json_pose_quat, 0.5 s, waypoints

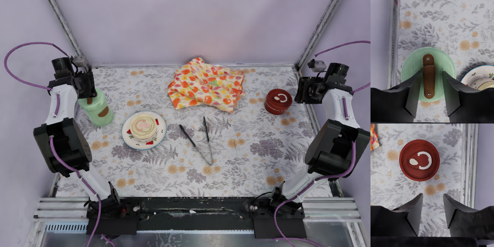R 410 -448 166, 68 1 -73, 0 -100 -1, 39. L 437 433 180, 69 4 -72, 8 -100 2, 38. Camera -176 19 937, 52 2 -86, 0 -100 -2
{"right": {"position": [0.410, -0.448, 0.166], "rotation": [0.007, -0.930, 0.002, -0.367], "gripper": 0.039}, "left": {"position": [0.437, 0.433, 0.180], "rotation": [0.006, -0.927, -0.043, -0.373], "gripper": 0.038}}

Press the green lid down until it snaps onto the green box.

{"right": {"rotation": [0.006, -0.930, 0.002, -0.367], "gripper": 0.040}, "left": {"position": [0.437, 0.437, 0.196], "rotation": [0.015, -0.931, -0.047, -0.361], "gripper": 0.040}}
